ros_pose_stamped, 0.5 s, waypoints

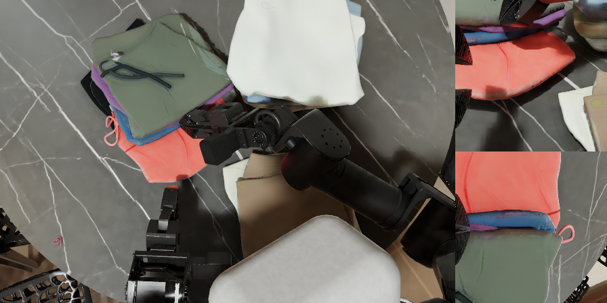R 468 66 123, 41 65 -64, 83 3 56, 0. L 318 124 136, 71 -24 -67, -63 22 -75, 23. Camera 158 50 1098, 22 -6 -97, -26 -96 0
right_pose: {position: {x: 0.4680, y: 0.0662, z: 0.1234}, orientation: {x: -0.554, y: -0.717, z: -0.421, w: 0.041}}
right_gripper: {position: 0.0000}
left_pose: {position: {x: 0.3182, y: 0.1245, z: 0.1364}, orientation: {x: -0.530, y: 0.744, z: -0.331, w: 0.239}}
left_gripper: {position: 0.0231}

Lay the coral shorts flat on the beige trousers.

right_pose: {position: {x: 0.4565, y: 0.0614, z: 0.0975}, orientation: {x: -0.557, y: -0.715, z: -0.419, w: 0.046}}
left_pose: {position: {x: 0.3304, y: 0.1205, z: 0.0854}, orientation: {x: -0.540, y: 0.640, z: -0.418, w: 0.352}}
left_gripper: {position: 0.0360}
